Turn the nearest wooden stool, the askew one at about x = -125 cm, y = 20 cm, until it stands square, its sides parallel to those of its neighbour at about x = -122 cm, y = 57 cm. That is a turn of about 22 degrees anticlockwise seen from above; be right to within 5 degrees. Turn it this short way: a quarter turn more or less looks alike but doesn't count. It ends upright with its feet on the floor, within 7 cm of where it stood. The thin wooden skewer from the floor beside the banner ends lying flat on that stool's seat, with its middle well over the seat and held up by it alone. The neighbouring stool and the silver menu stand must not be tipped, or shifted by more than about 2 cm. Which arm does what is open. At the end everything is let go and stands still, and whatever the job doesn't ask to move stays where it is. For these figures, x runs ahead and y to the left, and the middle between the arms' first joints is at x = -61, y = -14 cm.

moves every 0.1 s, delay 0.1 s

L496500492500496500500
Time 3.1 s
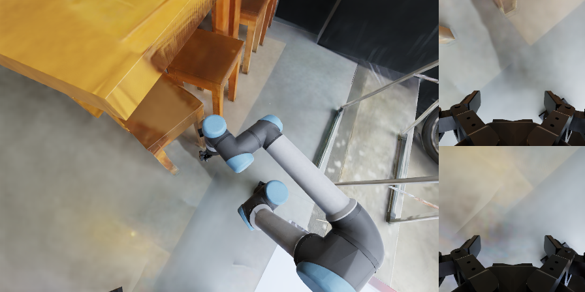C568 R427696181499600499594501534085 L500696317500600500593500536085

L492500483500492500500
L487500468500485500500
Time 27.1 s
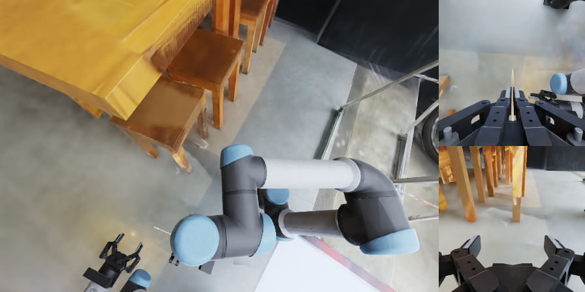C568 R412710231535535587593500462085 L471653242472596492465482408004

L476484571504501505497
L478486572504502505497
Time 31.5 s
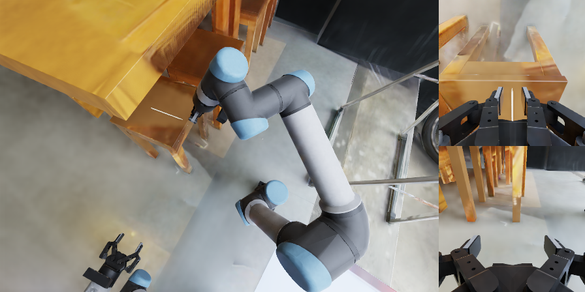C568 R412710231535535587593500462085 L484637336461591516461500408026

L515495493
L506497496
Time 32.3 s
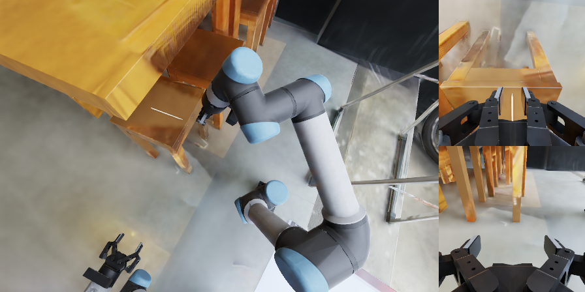C568 R412710231535535587593500462085 L487636334461591516461500408026

hold
hold
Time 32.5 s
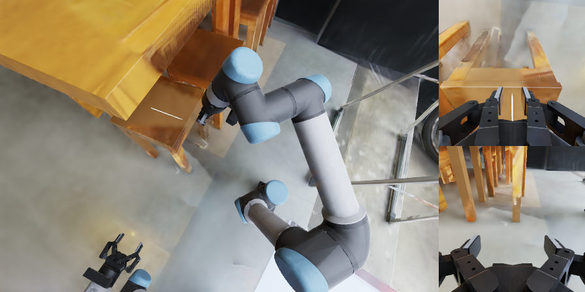C568 R412710231535535587593500462085 L487636334461591516461500408026

hold
hold
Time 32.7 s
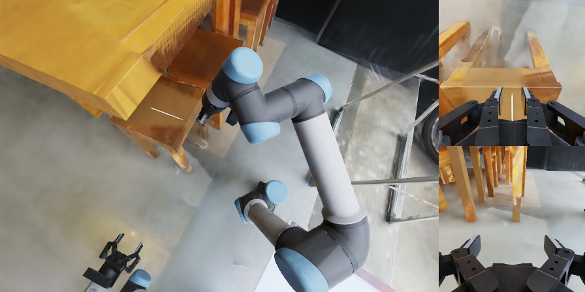C568 R412710231535535587593500462085 L487636334461591516461500408026

hold
hold
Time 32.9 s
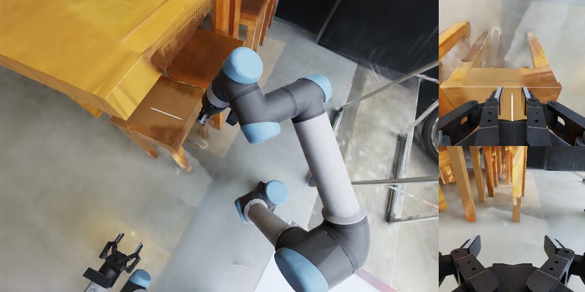C568 R412710231535535587593500462085 L487636334461591516461500408026

done
